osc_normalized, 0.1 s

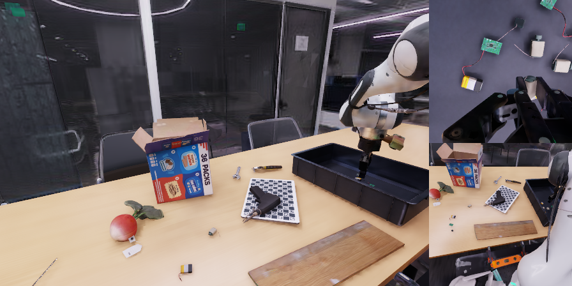R 497 -459 75, -1 1 -100, -31 95 2, 19. Camera 106 480 506, 83 -46 -32, -49 -87 -2

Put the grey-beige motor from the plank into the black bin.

[-0.002, -0.002, -0.027, 0.000, 0.000, 0.000, 1.00]
